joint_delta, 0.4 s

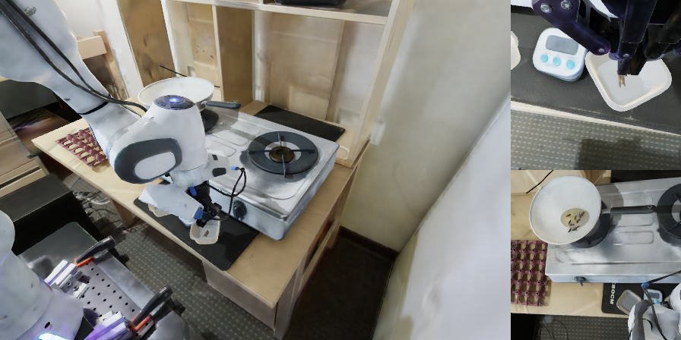R joints 25 0 -40 -161 1 161 -26, 364 -97 74, 0 1 -100, 16 -99 -1, 7. Camera 101 -466 624, 61 44 -65, 58 -81 -1

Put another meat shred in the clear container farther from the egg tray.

R500508500506505501495499
